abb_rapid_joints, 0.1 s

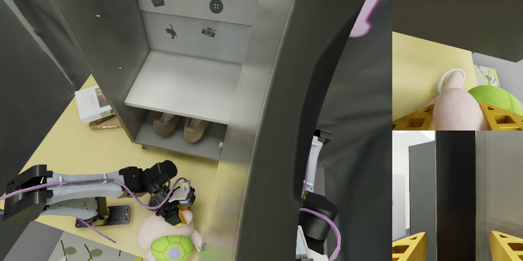R joints 157 54 46 55 55 -42, -158 -93 485, -3 91 42, 100 3 1, 49. L joints -75 74 34 -6 50 3, -44 -9 132, -62 -63 -47, -77 37 52, 31. Camera -153 -39 889, 50 -3 -86, -7 -100 0
T_ROB_R: MoveAbsJ [156.7,53.8,45.7,54.9,55.2,-42.0], vmax, fine, tool0;
T_ROB_R: g_MoveTo 49.4;
T_ROB_L: MoveAbsJ [-74.9,73.9,33.6,-6.2,49.8,3.0], vmax, fine, tool0;
T_ROB_L: g_MoveTo 30.7;

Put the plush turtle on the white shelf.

T_ROB_R: g_MoveTo 49.6;
T_ROB_L: MoveAbsJ [-73.8,61.3,38.0,-27.7,42.8,0.3], vmax, fine, tool0;
T_ROB_L: g_MoveTo 0.0;
